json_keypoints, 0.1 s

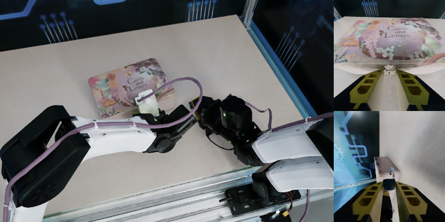R 288 -192 80, 87 32 -37, -33 -16 -93, 23. L 310 -30 62, 84 18 -50, 20 -98 -2, 23. Camera -103 -8 702, 53 -13 -84, -23 -97 0
{"right": {"points": [183.9, -230.5, 124.3, 295.7, -188.3, 100.0, 281.3, -195.3, 59.9]}, "left": {"points": [208.4, -51.3, 122.3, 314.1, -50.7, 61.4, 305.5, -8.5, 62.1]}}

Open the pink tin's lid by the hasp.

{"right": {"points": [183.9, -230.6, 124.2, 291.7, -190.2, 89.0, 285.0, -193.5, 70.5]}, "left": {"points": [220.6, -41.1, 154.0, 302.6, -44.9, 64.2, 295.1, -5.0, 64.8]}}
